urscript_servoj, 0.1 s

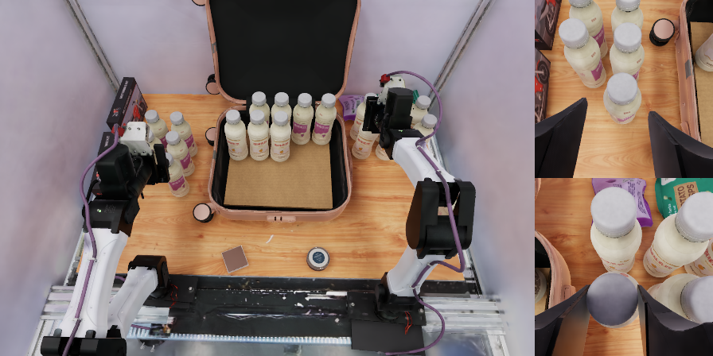R joints 4 100 74 -1 0 -1, 513 -268 184, 88 7 -47, 8 -100 1, 39. L joints 3 38 44 -28 0 1, 264 322 247, 92 5 -39, 6 -100 -1, 57. Camera -189 -25 961, 51 6 -86, 10 -100 -2
servoj([0.0693, 1.7442, 1.2895, -0.0242, -0.0037, -0.0116]) # right
rq_move(139) # right
servoj([0.0520, 0.6658, 0.7720, -0.4942, -0.0038, 0.0124]) # left
rq_move(89) # left

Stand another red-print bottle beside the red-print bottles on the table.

servoj([0.0690, 1.7460, 1.2916, -0.0245, -0.0038, -0.0116]) # right
rq_move(174) # right
